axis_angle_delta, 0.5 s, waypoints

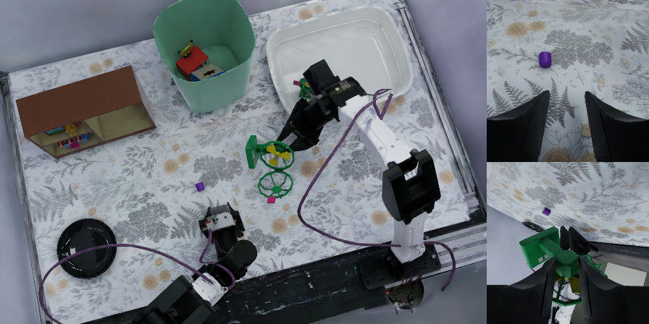R 357 -97 134, -4 58 -82, -74 -57 -37, 28. L 262 95 46, 96 -4 -26, -2 -100 6, 44. Camera 57 88 1387, 22 -6 -97, -27 -96 0

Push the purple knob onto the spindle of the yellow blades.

right rotation: -0.04 0.58 -0.81 0.1; gripper: 0.0
left position: 2.7 2.6 -1.8; rotation: 0.49 -0.20 0.85 6.8; gripper: 4.4
